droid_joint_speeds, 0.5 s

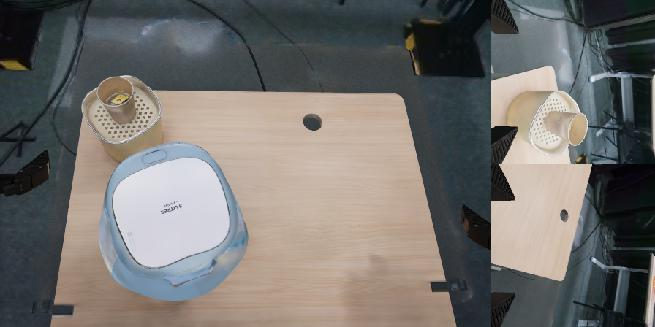R joints 27 -22 -50 -133 -9 53 61, 375 -461 212, 76 28 -59, 35 -94 1, 108. L joints 1 10 22 -133 -26 68 -62, 477 336 197, 78 -24 -58, -27 -96 3, 108. Camera 145 1 855, 41 -7 -91, -3 -100 7

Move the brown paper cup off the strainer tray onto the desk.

[0.00, 0.00, 0.00, 0.00, 0.00, 0.00, 0.00, 0.00, -0.10, -0.05, -0.25, -0.01, -0.09, 0.10, 0.13, 0.00]
